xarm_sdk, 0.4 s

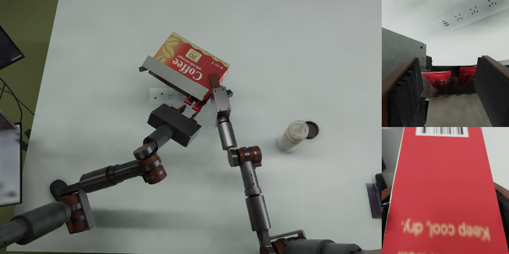R 641 -108 182, 98 21 1, 2 -1 -100, 42. L 519 -23 183, 67 -41 -63, 54 84 2, 39. Camera 79 -39 1191, 36 1 -93, 1 -100 0
right.set_servo_cartesian([641.2, -108.1, 181.7, -89.2, -0.9, -78.0])
right.set_gripper_position(499)
left.set_servo_cartesian([519.4, -23.4, 182.6, 177.9, 51.3, 146.0])
left.set_gripper_position(466)

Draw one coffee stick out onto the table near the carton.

right.set_gripper_position(477)
left.set_servo_cartesian([518.6, -27.0, 194.5, 177.8, 50.6, 145.9])
left.set_gripper_position(471)
